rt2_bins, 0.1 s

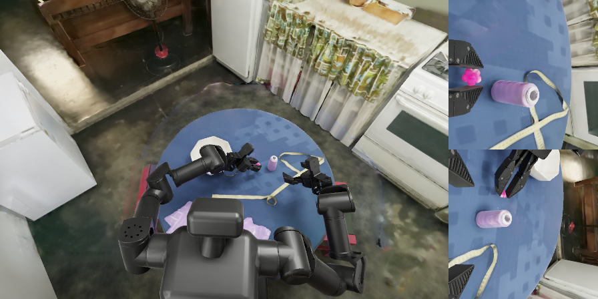R 470 -344 142, 66 42 -62, 54 -84 0, 108. L 535 -189 56, 36 -61 -70, -87 -50 0, 27. Camera -131 -46 1214, 55 3 -84, 5 -100 -1

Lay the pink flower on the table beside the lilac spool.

0 134 135 123 128 128 128 0 132 124 122 128 128 128 255
